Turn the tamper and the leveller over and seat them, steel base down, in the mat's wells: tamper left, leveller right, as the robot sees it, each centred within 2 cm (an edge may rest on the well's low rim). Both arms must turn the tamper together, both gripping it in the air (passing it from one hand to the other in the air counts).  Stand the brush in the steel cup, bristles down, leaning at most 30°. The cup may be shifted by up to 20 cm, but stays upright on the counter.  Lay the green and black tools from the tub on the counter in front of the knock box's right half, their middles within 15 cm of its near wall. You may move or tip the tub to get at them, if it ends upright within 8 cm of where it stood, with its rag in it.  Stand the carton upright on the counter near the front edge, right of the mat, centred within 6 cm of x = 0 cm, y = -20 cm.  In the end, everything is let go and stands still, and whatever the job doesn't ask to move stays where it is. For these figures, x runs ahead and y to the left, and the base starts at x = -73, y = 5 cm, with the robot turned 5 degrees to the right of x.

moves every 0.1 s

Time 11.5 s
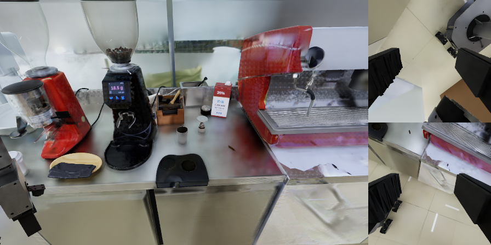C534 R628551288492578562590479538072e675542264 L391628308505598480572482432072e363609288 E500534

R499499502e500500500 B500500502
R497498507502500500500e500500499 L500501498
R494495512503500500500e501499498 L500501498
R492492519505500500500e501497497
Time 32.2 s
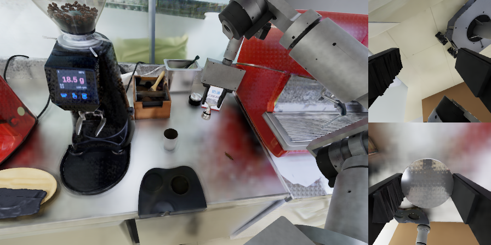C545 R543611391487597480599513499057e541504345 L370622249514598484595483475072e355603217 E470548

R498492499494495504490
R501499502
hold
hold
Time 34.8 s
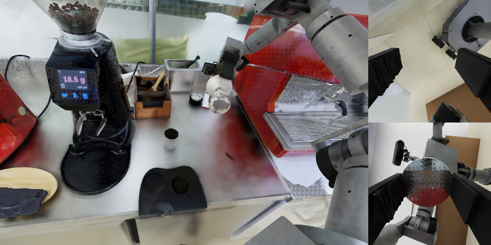C545 R528553331475491404488599493057e569510361 L383622257520597489589477461072e361604223 E470548

L612489556516534482500e545504552
L632477547518539480500e553497557
L637466530519541481500e558491555
L624464508517537484500e555486546
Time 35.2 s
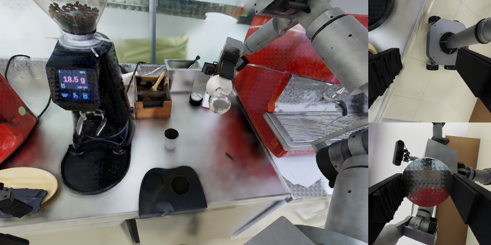C545 R528553331475491404488599493057e569510361 L438612274544590496544474414072e381603245 E470548

L601467494513530488500e547485535
L560479491508519494500e530489521
L521492496503507498500e511495507
L504499500
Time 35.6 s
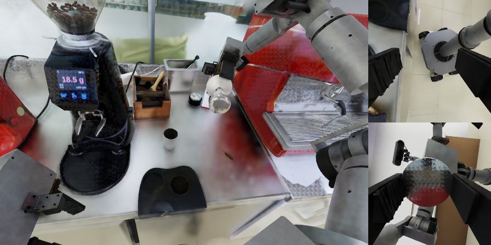C545 R528553331475491404488599493057e569510361 L460604272550586493520481404072e393599253 E470548

hold
hold
hold
L502499503501500500500e500498502
L509495513506500501500e501492507
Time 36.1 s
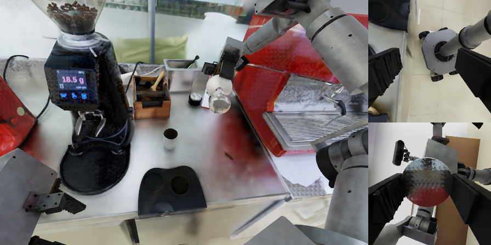C545 R528553331475491404488599493057e569510361 L461604273550587495521483404072e393597254 E470548

L518490527513500502500e503484513
L526484538520500502500e505476518
L533476546526501503500e507470521
L538468553532503504500e509462524
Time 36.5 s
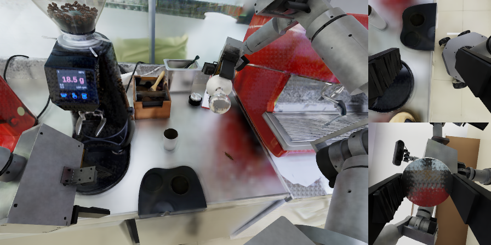C545 R528553331475491404488599493057e569510361 L474595291547585524520516403072e396587262 E470548

L541459552536506505500e510458523
L545449550540508506500e512454522
L549443542542510507500e513452519
L551440530543513508500e514452515
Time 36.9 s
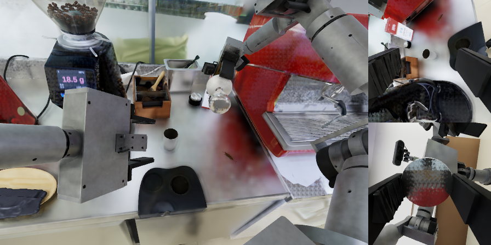C545 R528553331475491404488599493057e569510361 L494573311548561563504570429072e401568270 E470548

L550444518541515510500e514455511
L549448506538515511500e514458508
L543458497534514510500e513464504
L538468491528513509500e510469502
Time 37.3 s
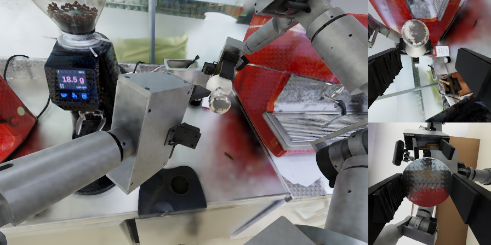C545 R528553331475491404488599493057e569510361 L515552312558529576481596478072e406552273 E470548

L527480491520509508500e509477501
L515487494512505505500e506487500
L505496498504502502500e502495500
hold
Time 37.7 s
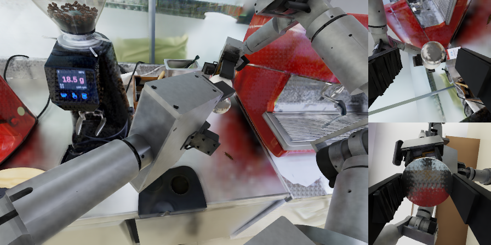C545 R528553331475491404488599493057e569510361 L521548310561522576474596494072e408546274 E470548

hold
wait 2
L506504510e503503500
L516512527e509508500
L516514529e510508500
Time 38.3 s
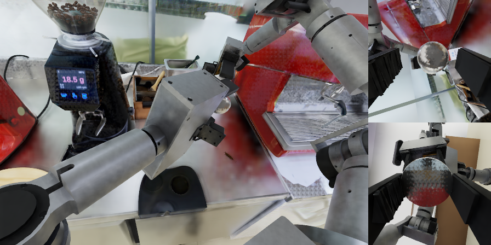C545 R528553331475491404488599493057e569510361 L525550317561521576474596494072e409547274 E470548

L507507514e505504500
L502502503
hold
hold
hold
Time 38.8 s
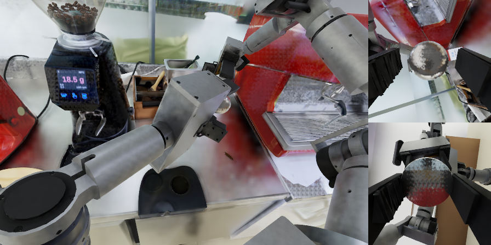C545 R528553331475491404488599493057e569510361 L526552319561522576473596494072e411548274 E470548

L500500499500500500460
L500500500500500500460
L500500500500500500460
L499500500500499500460
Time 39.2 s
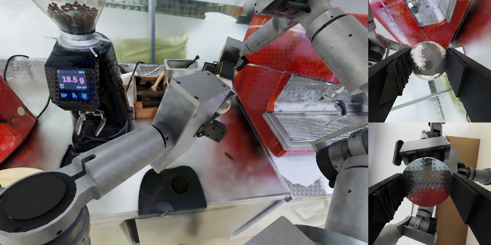C545 R528553331475491404488599493057e569510361 L526552319561522576473596494042e411548274 E470548

L500500500500500500460
L501500500500500500460
hold
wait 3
R500500500500500500516
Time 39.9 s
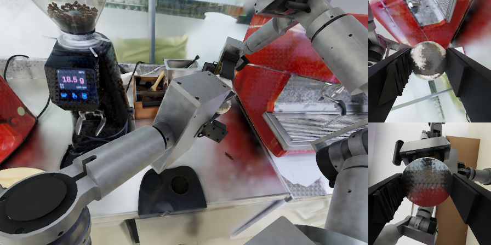C545 R528553331475490404488599493060e569510361 L526552319561522576473596494042e411549274 E470548

R500500500500500500516
R500500500500500500509
hold
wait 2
R502501506
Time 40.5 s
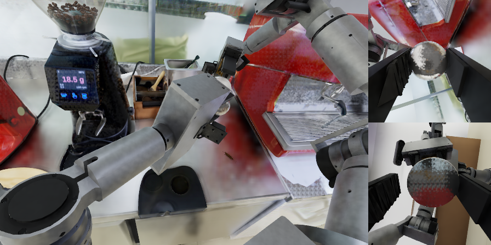C545 R528552331475490404487599493074e569511361 L526553319561522576473596493042e411549274 E470548

R503501512
R503502513
R503502513
R503502511
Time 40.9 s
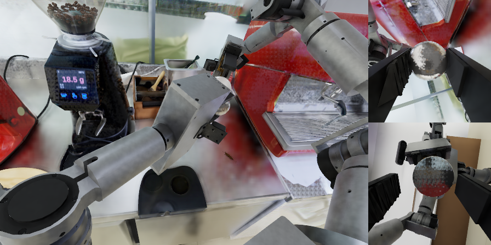C545 R530552336475490404487599493074e569513362 L526553319561522576473596493042e411549274 E470548

R502496507
R501490506
R499490508507499497500
R497491509515499494500
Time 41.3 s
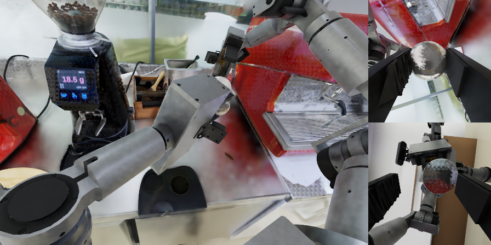C545 R530549340475497403490600499074e570511361 L526553319561522576473596493042e411549274 E470548

R497490510518499493500
R497490510518499493500
R497491510518499493500
R497491510518499493500
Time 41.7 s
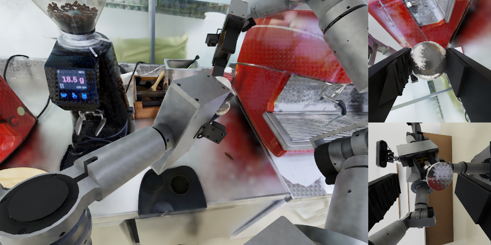C545 R529545344478525406502597525074e570501356 L526553319561522576473596493042e411549274 E470548

R497491510518499494500
R497490509517498494500
R498494505510499496500
hold
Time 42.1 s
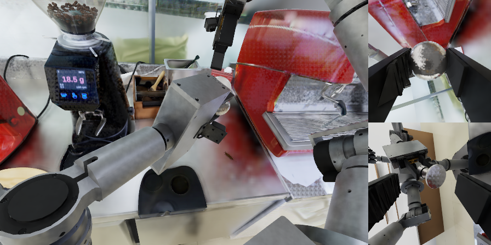C545 R527542347482545412507589544074e569496352 L526553319561522576473596493042e411549274 E470548

hold
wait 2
L495505505496498498490e498504500
L483522517483491492490e497515499
L469547527468483486490e496528498
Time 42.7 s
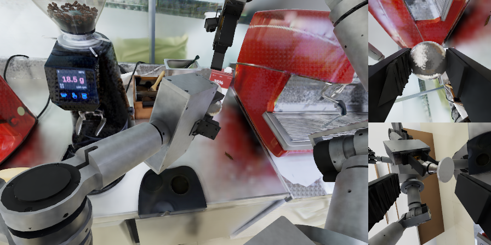C545 R527542347482545412507589544074e569496352 L521560324556532577483595473042e410554273 E470548

L459571527457477481490e495539495
L455589516449472479490e494546492
L456600498445471480490e496549488
L463598479446472482490e495548485
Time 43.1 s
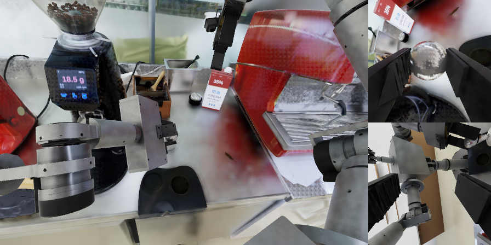C545 R527542347482545412507589544074e569496352 L501598328540572557532547418042e408572270 E470548

L473584466451475486490e497541485
L483561465462481489490e498531486
L491536474476489493490e498520490
L497513489491496498490e499508496
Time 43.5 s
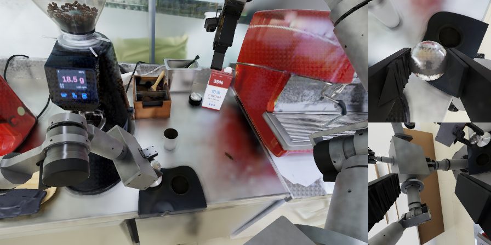C545 R527542347482545412507589544074e569496352 L494620317541587528556501417042e406584265 E470548

L500501498
hold
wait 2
L500506500499501499490
L499511501
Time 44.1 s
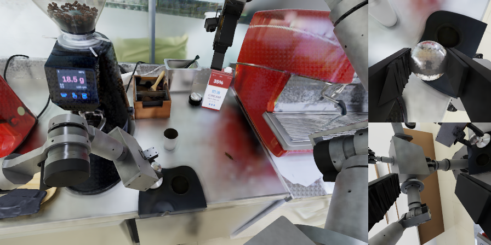C545 R527542347482545412507589544074e569496352 L495621316542587527555499417042e406584264 E470548

L500514500
L500513500e494499500
L500507499e494496502
L498502500
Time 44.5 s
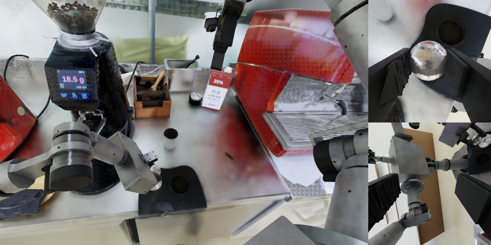C545 R527542347482545412507589544074e569496352 L495626316542587527555499417042e405585264 E470548

L499500500500500500530
L500500500500500500530
L501500500500500500519
hold
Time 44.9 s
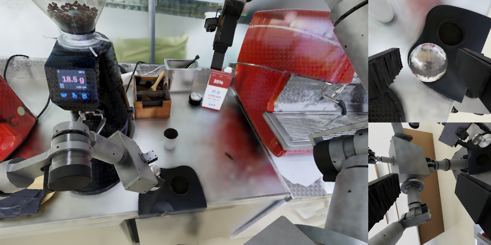C545 R527542347482545412507589544074e569496352 L495625316542587527555499417072e404584264 E470548

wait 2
L495490496
L489479493
L488472485
L487469476
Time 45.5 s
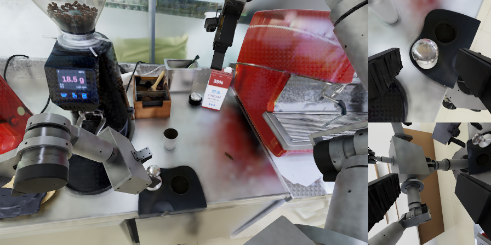C545 R527542347482545412507589544074e569496352 L491616311542587527555499417072e401582265 E470548

L488468473e485487504
L487468473e487485505
L492482486
L499495497
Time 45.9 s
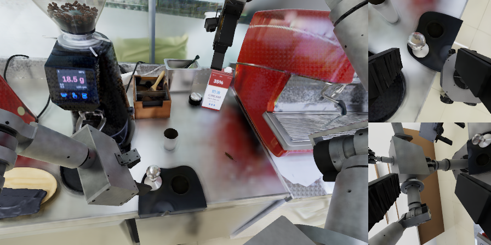C545 R527542347482545412507589544074e569496352 L487605302542586527555499416072e397578266 E470548

hold
hold
R499505503501501499500e499501500
R497518509506502497500e495501500
R496533519512504494500e491501499
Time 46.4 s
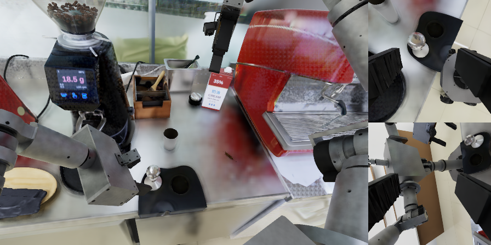C545 R527548351481551416512586549074e567496352 L487605302542586527555499416072e397578266 E470548

R497546529518505491500e488501498
R503555540523504489500e484501497
R511559551527503487500e481502496
R520556560529501486500e480503496
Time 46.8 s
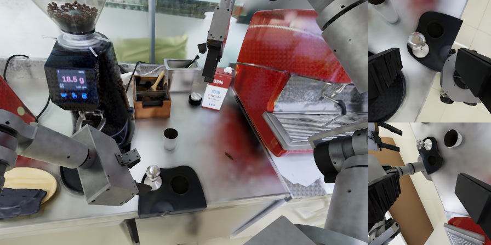C545 R529572371488581442528558576074e561497350 L487605302542586527555499416072e397578266 E470548

R527548569531498485500e479505496
R533537574531495483500e478506495
R535524575530493483500e479506495
R533511572528491484500e481506495
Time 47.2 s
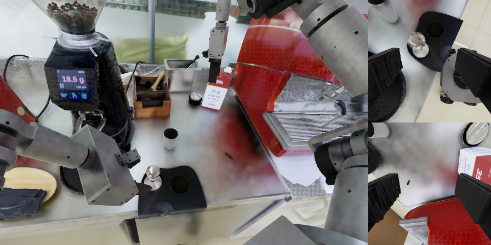C545 R543586403513598486530510595074e552499348 L487605302542586527555500416072e397578266 E470548

R528499564524490486500e483506495
R522493552519491488500e486505496
R515491539514493490500e489505497
R507494522507495495500e493504499
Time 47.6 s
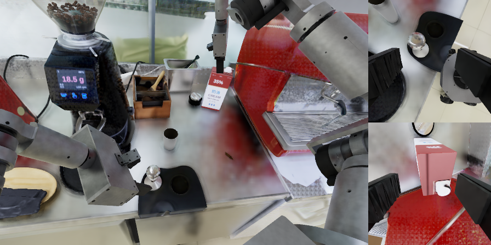C545 R552584424529595514517481597074e546500346 L487605302542586527555500416072e397578266 E470548

R503498507502498498500e498502500
hold
hold
hold
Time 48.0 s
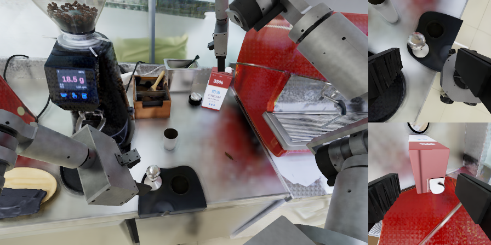C545 R553583425531594516515479597074e546501346 L487605302542586527555500416072e397578266 E470548

hold
R501506501
R502512502
R503514502
R503513502500499500500e489508499
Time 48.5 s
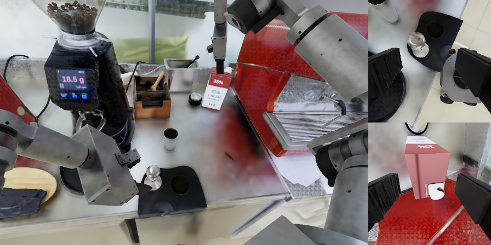C545 R552588426530594516515478597074e545502347 L487605302542586527555500416072e397578266 E470548

R503514501e488509498
R503509501
R503509501
R504512502
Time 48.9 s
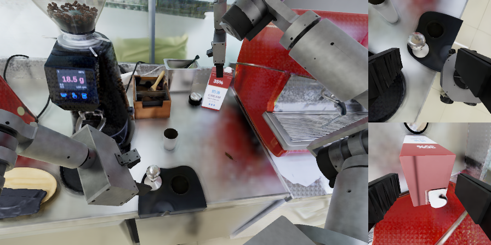C545 R554592427530594517514478597074e542505347 L487605302542586527555500416072e397578266 E470548

R504514501
R504513501
R505513502
R505513502
